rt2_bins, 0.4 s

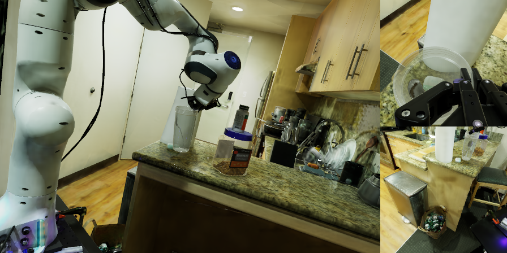R 619 75 207, 40 66 -64, 88 -46 8, 8. Camera -200 -668 344, 72 67 -19, 69 -69 22

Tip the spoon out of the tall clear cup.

0 127 126 132 100 90 163 255
